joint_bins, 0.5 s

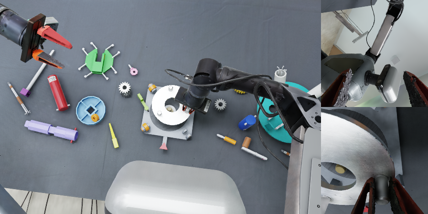R joints 28 164 -88 -3 -83 94, 409 -40 91, -19 12 -98, -31 -95 -6, 14. L joints -48 127 -106 -78 91 -44, 417 271 426, -35 -91 -24, 52 -40 75, 56. Camera 159 23 1027, 26 3 -96, 10 -99 0

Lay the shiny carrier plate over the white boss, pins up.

125 135 115 132 121 125 0 128 128 128 128 128 128 176
